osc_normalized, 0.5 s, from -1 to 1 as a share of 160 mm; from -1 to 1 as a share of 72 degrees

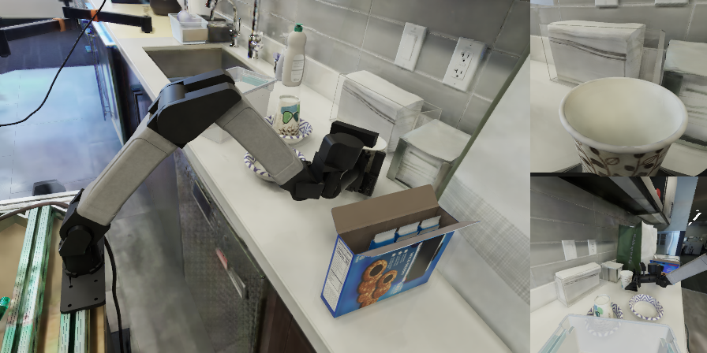R 604 17 23, 83 55 -13, 55 -83 2, 74. Camera 111 -522 463, 35 75 -56, 92 -37 9

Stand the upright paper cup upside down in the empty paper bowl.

[0.002, -0.001, 0.005, -0.006, -0.002, 0.001, -1.00]
